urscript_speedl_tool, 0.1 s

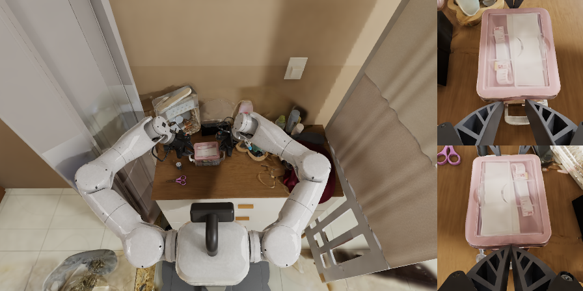R 16 1019 650, -45 89 8, -2 -9 100, 0. L -134 1031 648, 54 84 9, 3 9 -100, 35. Camera 1104, 0 83 55, 100 0 0

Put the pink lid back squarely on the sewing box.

speedl(in_tool([-0.003, -0.001, 0.027, 0.17, 0.14, 0.10]), a=5) # right
rq_move(255) # right
speedl(in_tool([-0.011, 0.004, 0.000, -0.13, -0.13, -0.15]), a=5) # left
rq_move(153) # left
